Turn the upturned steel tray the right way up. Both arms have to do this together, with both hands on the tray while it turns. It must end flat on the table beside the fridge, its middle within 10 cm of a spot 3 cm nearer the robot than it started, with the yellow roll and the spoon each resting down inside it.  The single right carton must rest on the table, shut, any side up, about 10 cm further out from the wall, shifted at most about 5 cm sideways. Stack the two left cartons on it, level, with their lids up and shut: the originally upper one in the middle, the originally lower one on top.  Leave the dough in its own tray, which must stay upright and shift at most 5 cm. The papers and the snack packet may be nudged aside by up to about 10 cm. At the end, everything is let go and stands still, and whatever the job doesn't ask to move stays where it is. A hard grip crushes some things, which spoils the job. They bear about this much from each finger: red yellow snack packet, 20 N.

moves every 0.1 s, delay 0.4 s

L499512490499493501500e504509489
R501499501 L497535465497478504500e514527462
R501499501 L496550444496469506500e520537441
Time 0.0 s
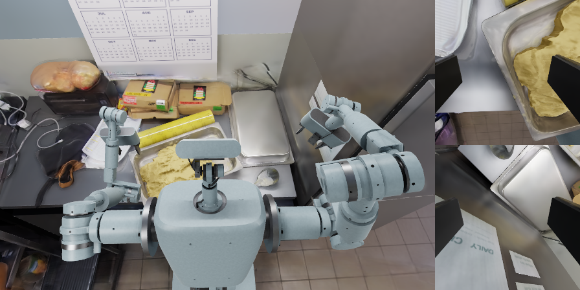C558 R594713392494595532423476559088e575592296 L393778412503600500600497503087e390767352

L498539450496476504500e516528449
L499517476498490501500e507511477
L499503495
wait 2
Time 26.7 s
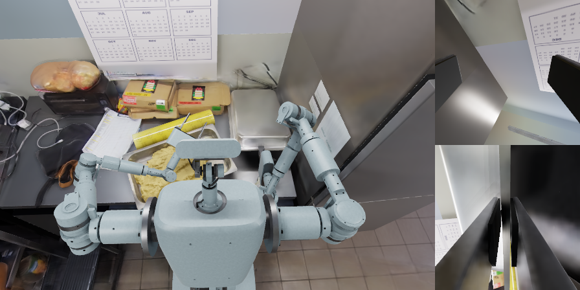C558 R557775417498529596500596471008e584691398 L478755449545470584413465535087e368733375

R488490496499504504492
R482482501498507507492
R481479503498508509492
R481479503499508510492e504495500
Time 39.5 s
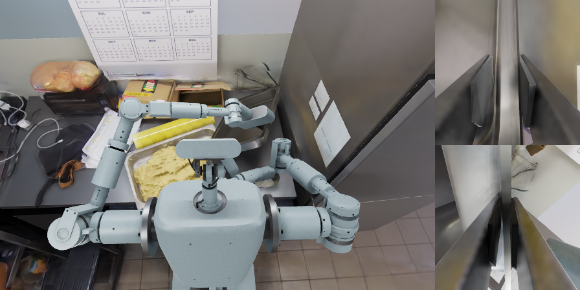C558 R522746406533533588453425546008e570742377 L561738423556579523582444490022e434655382

R500500499500500501492 L501502499
R500500499 L501502499
R500501500500500501492 L501502500499499501490
R500501500 L501502500
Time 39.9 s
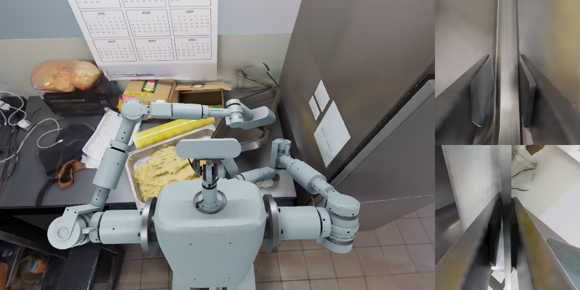C558 R523747406534533588455423546008e570743377 L561739422555580523584446489022e435658383

R501500499500500501492 L501502499
L501501500
Le500505502
Le500505502
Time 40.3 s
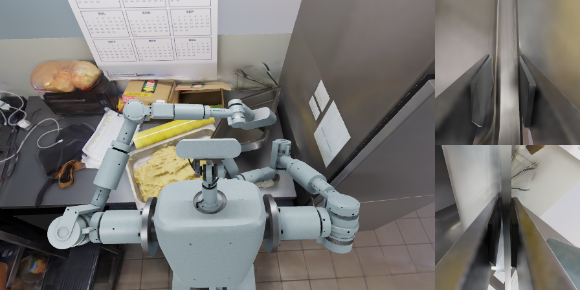C558 R523747406534534588457423546008e570743377 L562740422554581523584447488022e436658382

hold
hold
L499500500500499500540
L499500501500499500540
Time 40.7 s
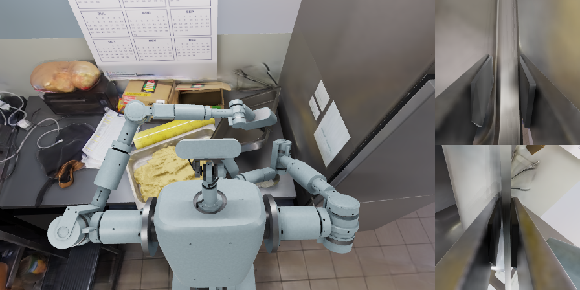C558 R523747405533534588457423546008e570743376 L562740422554581523584447488022e436659382

R499500500499499497492 L500500501500500501537
L500500500500500501516
hold
hold
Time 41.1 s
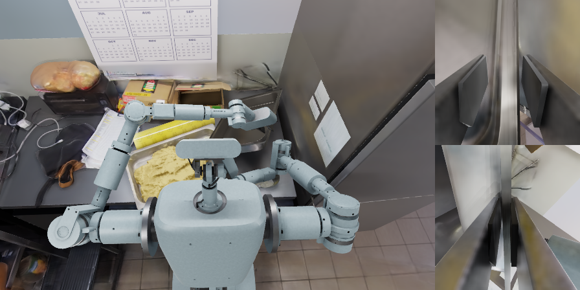C558 R523747405533534588461420546008e570744376 L562740422554581523584447490054e436659383

hold
hold
hold
hold
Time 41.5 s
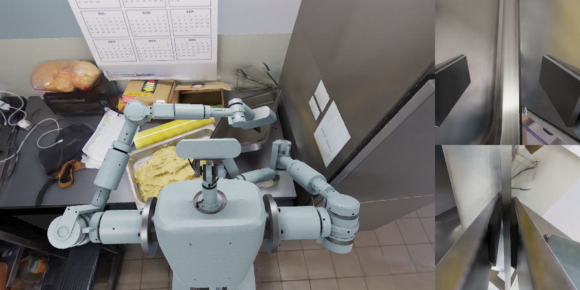C558 R523747405533534588459421546008e570744376 L561740423553581524584447491070e436659383

L489483495
L479467491
L473463496
L470465501
L468465503
L466463504
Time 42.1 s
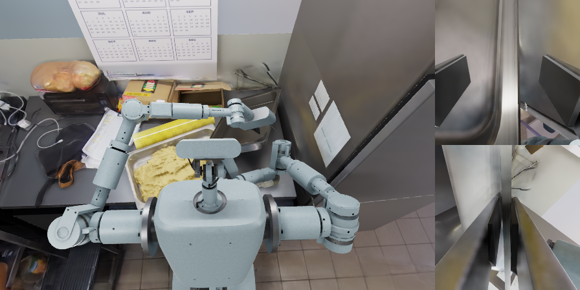C558 R523747405533534588459421546008e570744376 L557733421553581523585448490070e431655383

L464464507
L462466508
L478481505
L496494502
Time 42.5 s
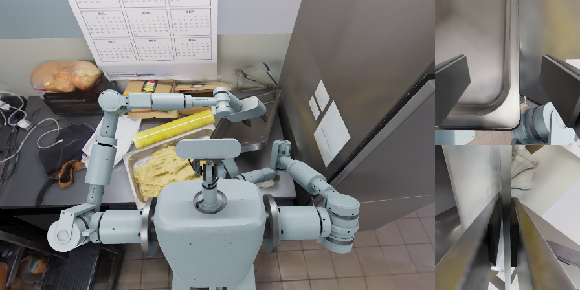C558 R523747405533534588459421546008e570744376 L543719421553582523585448491070e417646382

hold
hold
R501502500501501502492e502502499
R504507500503502508492e508509495
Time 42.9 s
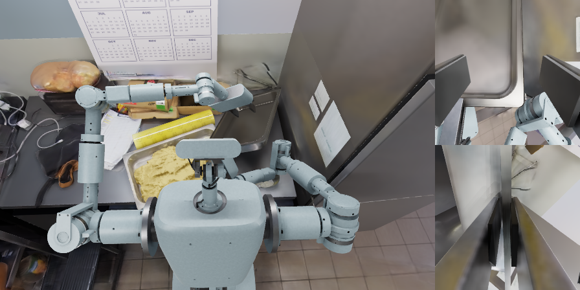C558 R523747405533534588459421546008e570744376 L533709423553581524584447491070e407642382

R508513499505504514492e515516491
R512518498506505518492e519521487
R513520496507506520492e522523484
R514520495507506521492e522523482
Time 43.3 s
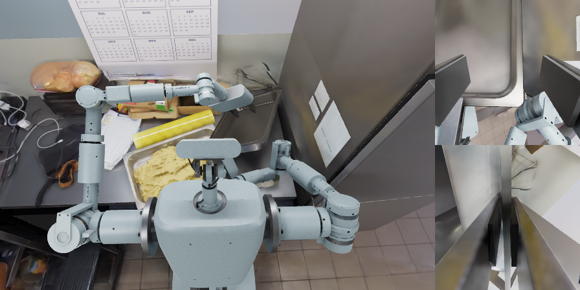C558 R523748405533534588464418545008e572746375 L533709423553581524584447491070e407642382

R513518494506505519492e521520483
R511514495505505514492e516516486
R507509497503503509492e509510491
R503504498501501504492e504504497
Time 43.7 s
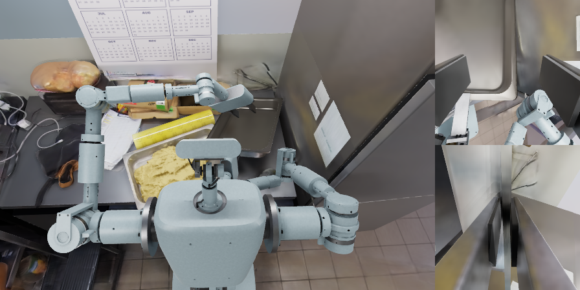C558 R528756404530535589495408538008e579754370 L533709423553581524584447491070e407642382

hold
hold
hold
hold
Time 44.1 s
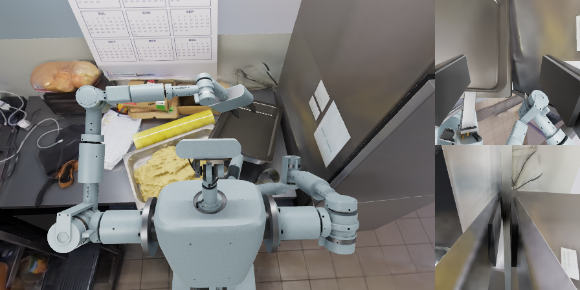C558 R531760402529535589511406533008e584759365 L533709423553581524584447491070e407642382

L499500500500501499500e497503502
L497500500500503498500e492508505
L496501500500505498500e488516509
L493501502500507496500e481525512
L489502503500509495500e474533514
L483502506502510494500e469541515
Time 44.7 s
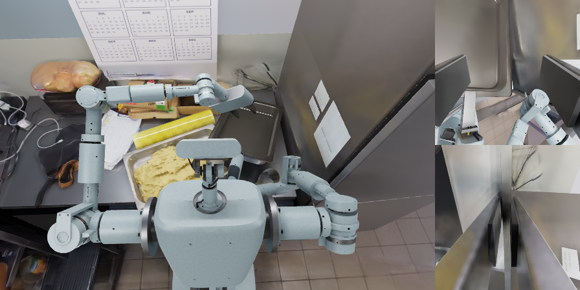C558 R531760402529535589511406533008e585759365 L533710422554581522584447489070e405645383

L478503510503510492500e463549513
L471505516504510492500e460556510
L464509521505509492500e458562505
L456513525506508491500e455567498
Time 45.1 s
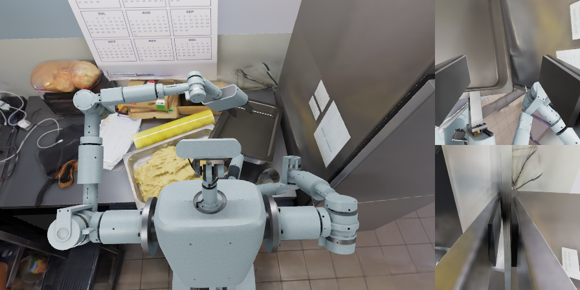C558 R531760402529535589511406533008e585759365 L529710423562576516578442476070e395658388

L447519528508506492500e452570490
L438526531510503493500e451570481
L429533531511502495500e451569472
L420541530512500498500e452566464
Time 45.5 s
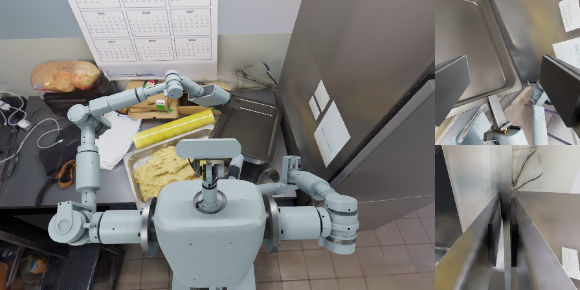C558 R531760402529535589511406533008e585759365 L514713431573567512565436459070e378683389

L413546526512498500500e453561456
L407551520512497503500e455555449
L403553513512497507500e458547445
L402554506511497510500e462538442
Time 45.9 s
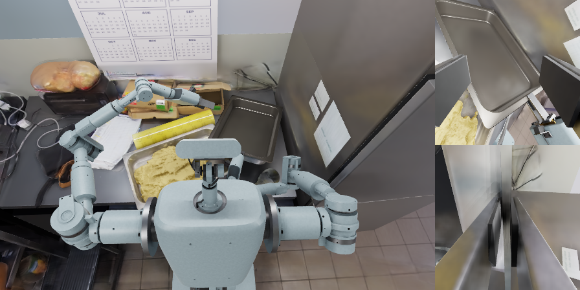C558 R531760402529535589511406533008e585759365 L484725444578559521559442444070e358711378

L403552499511497511500e464529441
L405548491509498513500e467521441
L410544486507498514500e472513446
L418536484507499514500e476507450
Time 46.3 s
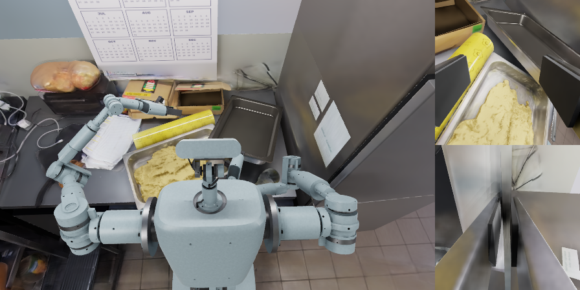C558 R531760402529535589511406533008e585759365 L443747450571561535566460436070e341731356

L427530481505500514500e479502456
L438523481503500513500e483499464
L451517484503501511500e487498471
L465511488502501508500e491498479
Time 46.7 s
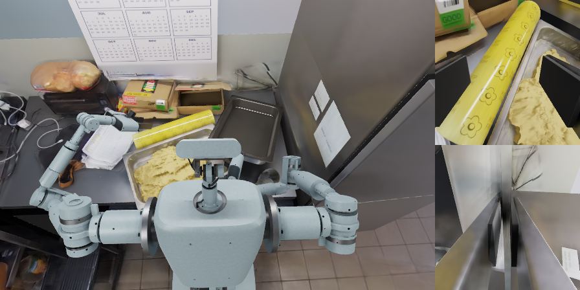C558 R531760402529535589511406533008e585759365 L404765444557569544572483433070e329738334

L479506493501500504500e495498488
L492502497e498499494
L498501499
hold
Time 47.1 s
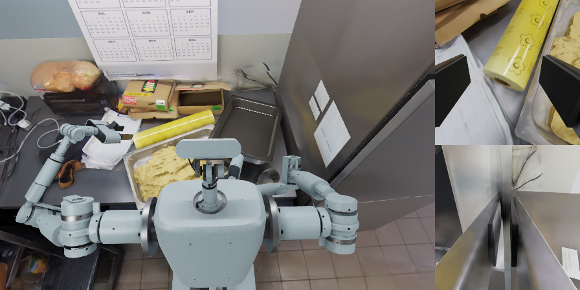C558 R531760402529535589511406533008e585759365 L383773437545576547573498432070e324738321

hold
hold
Re498489511
Re497479522
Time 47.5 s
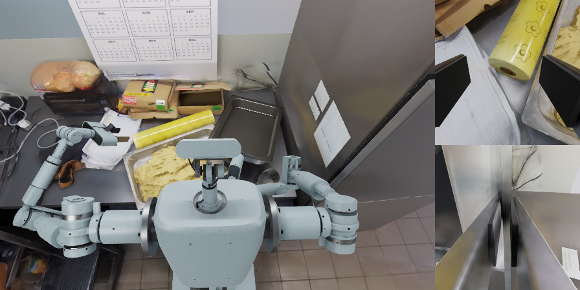C558 R531760402529535589511406533008e585758366 L381774436545576547573499432070e323738319

R499498502e495475524
Re494472525
Re493468526
R502499500e492464527
R503498500e490461528
R503498501e489459527
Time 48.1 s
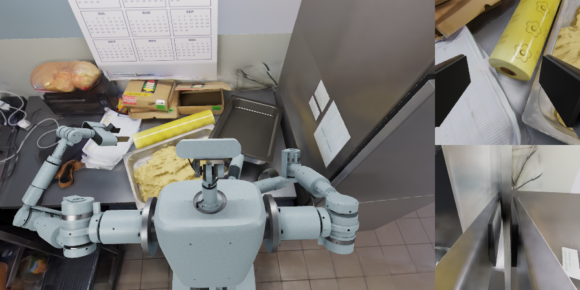C558 R531760403529535589511406534008e583751373 L381773436545576547573499432070e323738319

R504498501e488458525
R504498501e486456523
R504498500e485455522
R505497500e484454519
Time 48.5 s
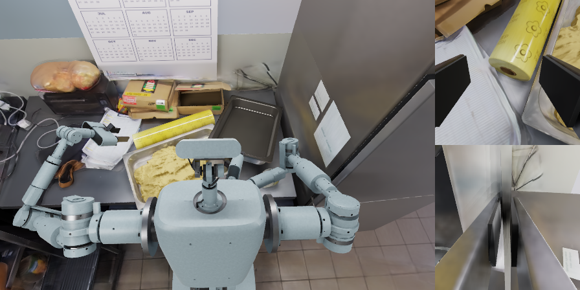C558 R531760402528536589511407534008e580741380 L381773436545576547573499432070e323738319

R505498501e483454517
R505498501e486464513
R505498500
R504500500
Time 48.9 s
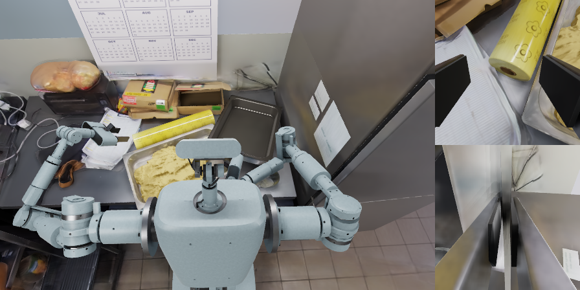C558 R531760402528536589511407534008e576729387 L381773436545576547573499432070e323738319

R503500500
R503500499
R502501499
hold
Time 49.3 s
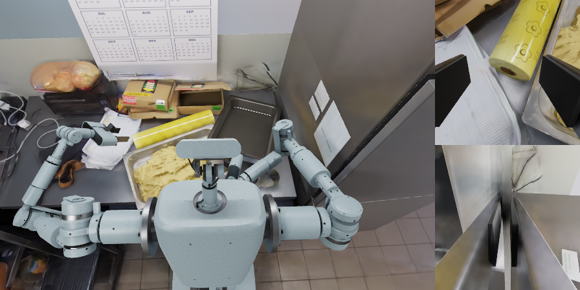C558 R530760403527535590510406534008e573722389 L381773436545576547573499432070e323738319

hold
R501500500500500500505
hold
hold
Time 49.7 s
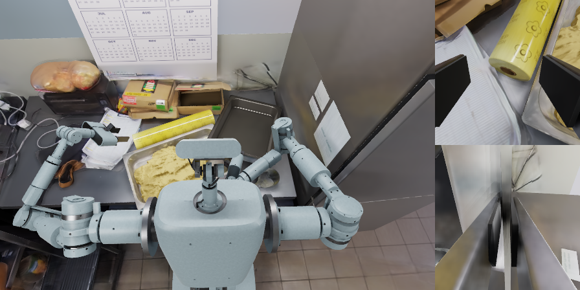C558 R531760403528535589510406533008e572719390 L381773436545576547573499432070e323738319

hold
hold
hold
hold
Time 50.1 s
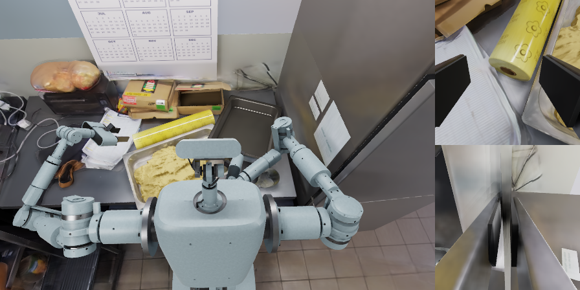C558 R531760402528535589510406534008e572719390 L381773436545576547573499432070e323738319

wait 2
R500502500e500499500
R501506501501497501500e501494502
R504512502502493501500e503487505
R509518503503492501500e504482507
R516521504502491501500e505477508
R525524505501492501500e506473509
R535525507500494501500e506471508
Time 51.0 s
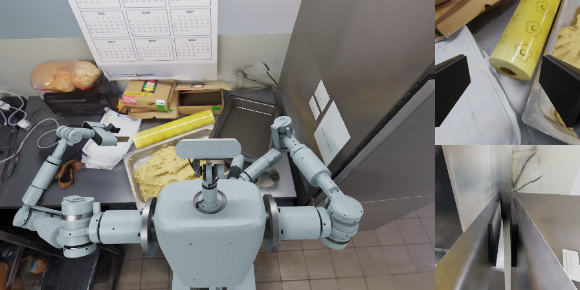C558 R532763403524534591509406533008e573716392 L381773436545576547573499432070e323738319

R545524508498496500500e506469507
R553520509498499500500e506470506
R555514509498501500500e504473504
R551508508499503499500e503476503
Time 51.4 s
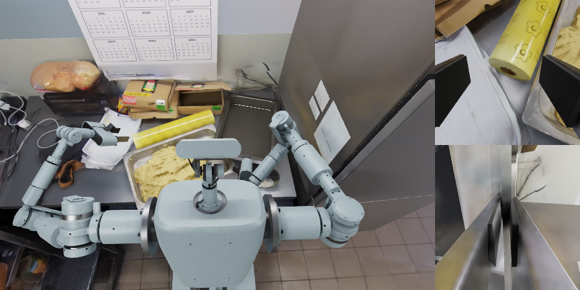C558 R540773405513534593507406533008e575707394 L381773436545576547573499432070e323738319

R541503507499504499500e502482502
R525501504e502488501
R510499502e501496500
R502499501
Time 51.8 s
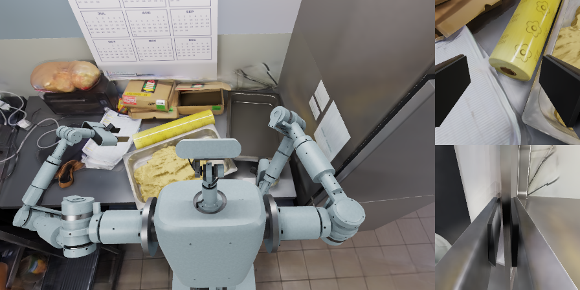C558 R564782408511538592504407538009e577695397 L381773436545576547573499432070e323738319

hold
hold
hold
hold
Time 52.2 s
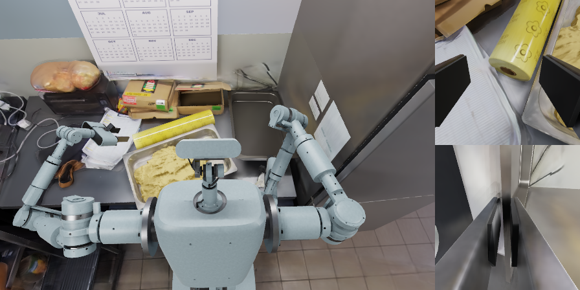C558 R570782409513539591504408538009e577691397 L381773436545576547573499432070e323738319

R505504502497502502529
R509508504494504502529
R510508506493504500514
R506505504496502500500e523495501
R505506503497501499500e521500501
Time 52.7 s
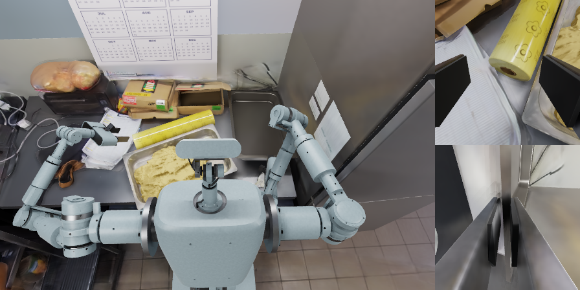C558 R571783410514541590508409540023e579689398 L381773436545576547573499432070e323738319

R505512501494502500500
R505512502494502500500
R505512503495502500500
R504511502495502500500
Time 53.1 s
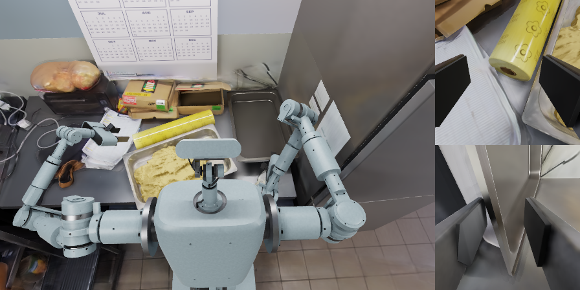C558 R574786411518548586511412547037e586686398 L381773436545576547573499432070e323738319

R502511501495502500500
R502513502496501500500
R501514502496501500500
R501513501495501500500
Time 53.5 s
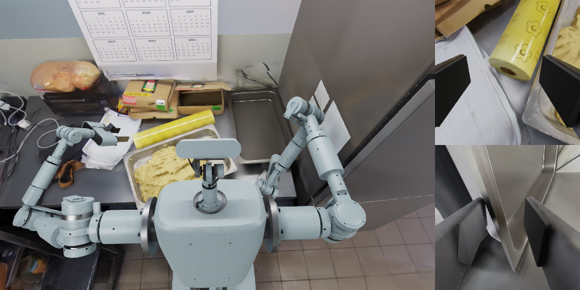C558 R576792412521555581514417553037e592685399 L381773436545576547573499432070e323738319

R502513501495501500500
R502507501
R501502494498499499500
R500501488498499500500e495498500
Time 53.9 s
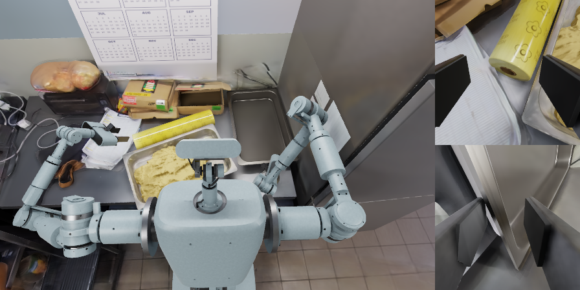C558 R577798412522561576518421559037e594685398 L381773436545576547573499432070e323738319

R500501486497499500500e494498500
R500501488497498499500
R500483495
R500465499
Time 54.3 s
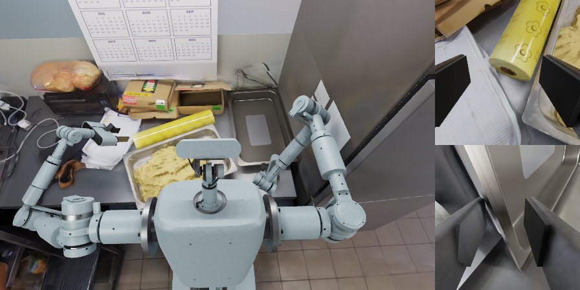C558 R577799411523563575520422559037e596684398 L381773436545576547573499432070e323738319

R487461497495503500500
R476464492490506500500
R468466490488505500500e494454489
R465468487488504499500e491460489
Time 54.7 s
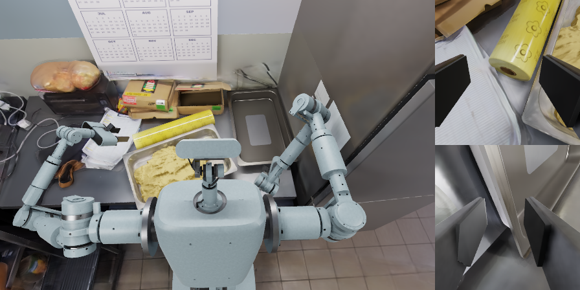C558 R577792407522565573520424562037e595677397 L381773436545576547573499432070e323738319

R479481494494501499500
R494495500
hold
hold
